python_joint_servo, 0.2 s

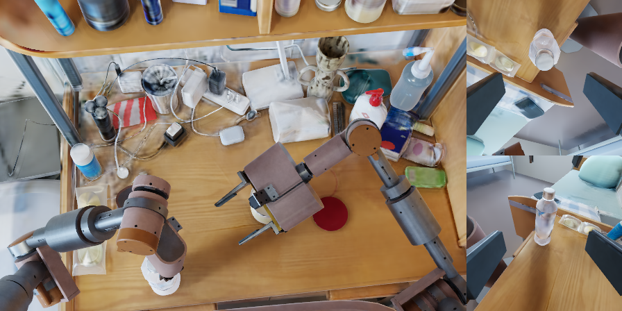R joints 121 -97 62 83 74 -94 107, 321 14 229, -38 82 -42, 88 46 10, 78. L joints -123 -95 158 -125 -53 141 -50, 260 170 269, -10 14 -98, -82 -57 1, 78. Camera 37 39 1306, 36 -3 -93, -9 -100 0
right.servo_j([2.113, -1.698, 1.077, 1.441, 1.292, -1.635, 1.875])
right.gripper.move(0.078)
left.servo_j([-2.155, -1.651, 2.762, -2.177, -0.927, 2.457, -0.866])
left.gripper.move(0.078)

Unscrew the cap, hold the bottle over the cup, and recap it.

right.servo_j([2.130, -1.708, 0.879, 1.215, 1.489, -1.433, 1.732])
